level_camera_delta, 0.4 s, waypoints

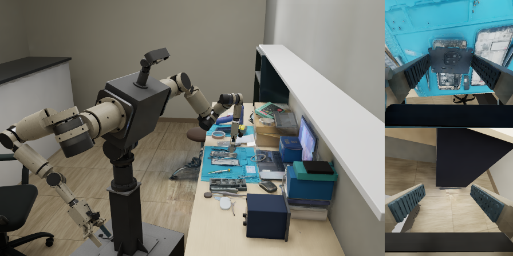R -334 856 1073, 65 70 -29, -18 -23 -96, 76. L 236 806 1840, -8 100 1, -20 0 -98, 67. Base. Camera 853, 0 34 94, 100 0 0

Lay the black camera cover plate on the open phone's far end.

R500500500 L506522500500500500493 B500500500
